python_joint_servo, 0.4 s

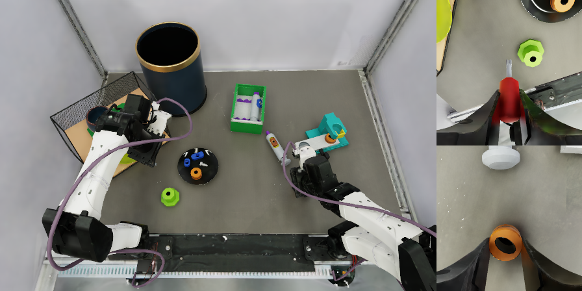R joints 25 55 16 -9 4 4, 212 -215 25, 61 22 -76, 33 -94 -1, 38. L joints -11 74 73 -74 3 13, 222 265 188, 25 -10 -96, -41 -91 -1, 22. Camera -157 31 965, 48 3 -87, 1 -100 -3
right.servo_j([0.440, 0.966, 0.279, -0.164, 0.071, 0.078])
right.gripper.move(0.038)
left.servo_j([-0.200, 1.289, 1.269, -1.284, 0.053, 0.229])
left.gripper.move(0.022)

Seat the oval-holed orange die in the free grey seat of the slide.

right.servo_j([0.427, 0.963, 0.446, -0.362, 0.116, 0.143])
right.gripper.move(0.000)
left.gripper.move(0.000)
